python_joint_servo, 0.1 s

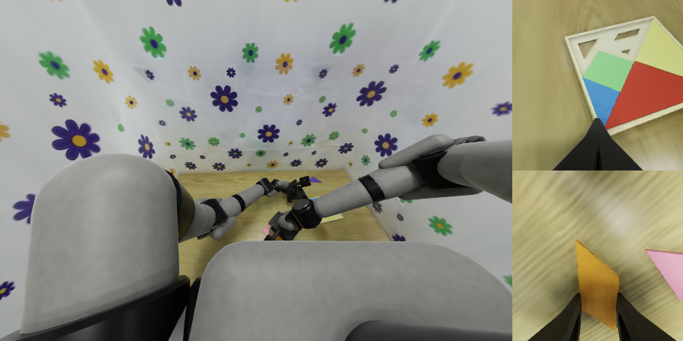R joints -62 29 -111 -110 -16 37 -41, 284 -43 12, 0 0 -100, 68 73 0, 28. L joints -19 3 -47 -63 -6 -1 -51, 460 -183 17, -10 -85 -52, -99 12 0, 0. Torso joints 640. Base. Camera 64 60 624, 69 0 -72, 0 -100 0
right.servo_j([-1.080, 0.507, -1.934, -1.913, -0.283, 0.646, -0.721])
right.gripper.move(0.028)
left.servo_j([-0.330, 0.052, -0.816, -1.104, -0.110, -0.018, -0.887])
left.gripper.move(0.000)
torso.move(0.640)
base.move(0.000, 0.000, 0.000)

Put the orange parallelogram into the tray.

right.servo_j([-1.080, 0.510, -1.936, -1.915, -0.286, 0.645, -0.720])
right.gripper.move(0.017)
left.servo_j([-0.331, 0.055, -0.821, -1.109, -0.109, -0.004, -0.884])
